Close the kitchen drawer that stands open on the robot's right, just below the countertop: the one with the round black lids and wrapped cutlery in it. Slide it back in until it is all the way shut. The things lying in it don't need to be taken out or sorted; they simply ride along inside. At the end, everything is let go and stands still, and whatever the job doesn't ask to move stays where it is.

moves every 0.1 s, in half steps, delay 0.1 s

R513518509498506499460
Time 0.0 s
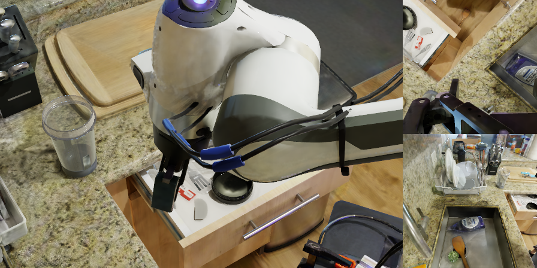C549 R492679381489599511474508404088e619609355

R527534517496510495460
R541554529494518494460
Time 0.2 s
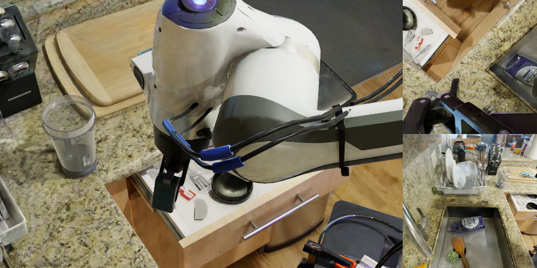C549 R493681381490599510474508404072e618609355

R551564535492524495460
R556568538490526496460
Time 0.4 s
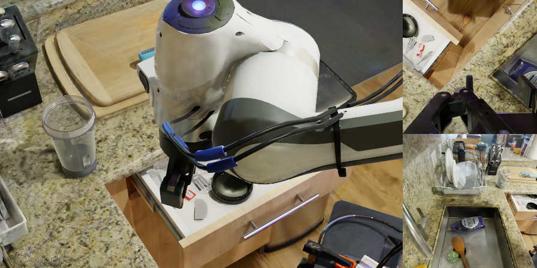C549 R496684383493599510471507405052e618609355

R557570537489528498460
R557568534489528498467
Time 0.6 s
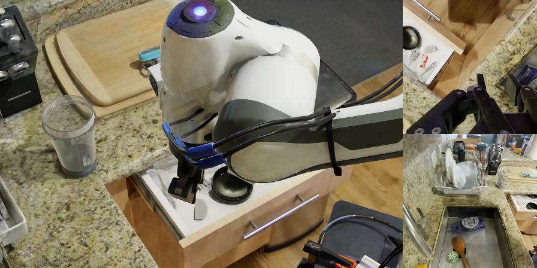C549 R500690387497600508466506406025e618609355

R559566531489528498482
R557566527490528501493
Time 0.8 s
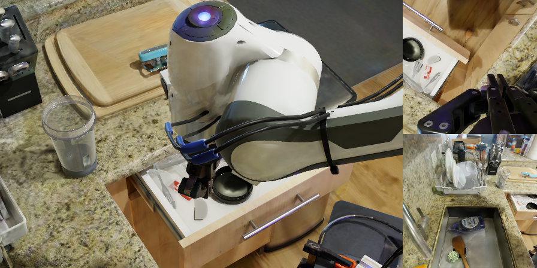C549 R504696390500600506460505408003e618609355

R558566525490528501500
R556566524490530501500
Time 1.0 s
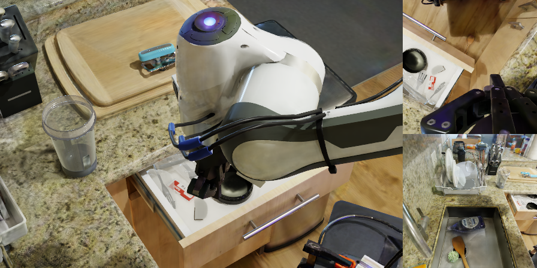C549 R508702393503600504455505411000e618609355

R554566523490530501500
R551566523490530501500
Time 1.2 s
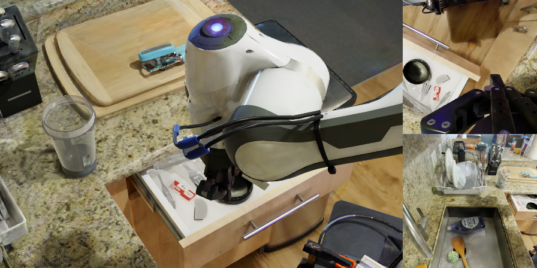C549 R513709396506600501449504414000e618609355

R551568523488530500500
R549570524488530500500
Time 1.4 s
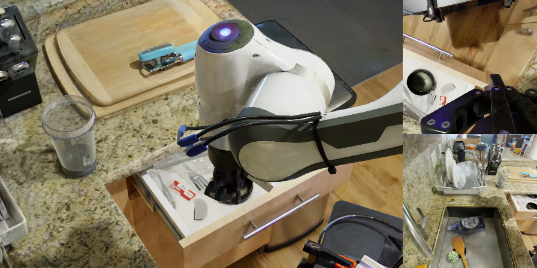C549 R518714399507600499443503418000e618609354

R544574524489530498500
R542576524488530497500
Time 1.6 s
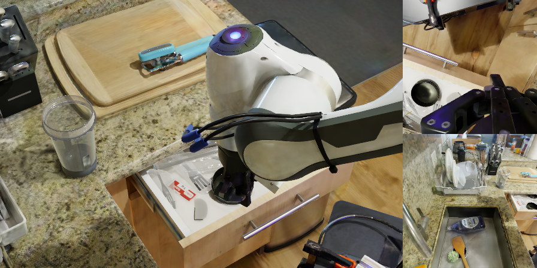C549 R521718401508600497440502420000e617609354

R539580525489530495500
R536584525489530495500
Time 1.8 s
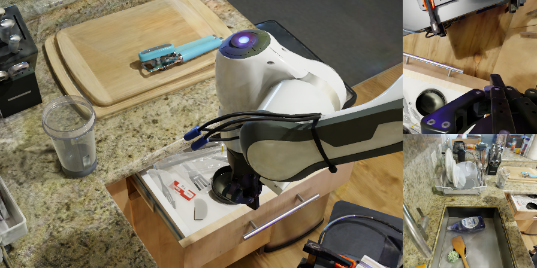C549 R525724403509599494435501424000e616609355

R535584527489530495500
R535586527487530494500
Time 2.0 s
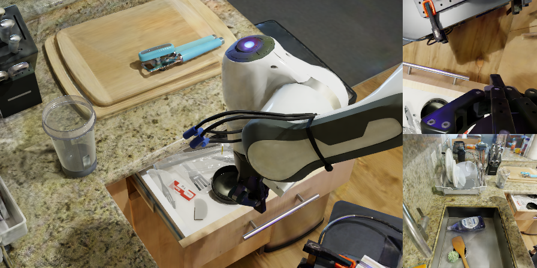C549 R529730405510599491430501428000e612608356

R533588526487530494500
R533588526488530492500
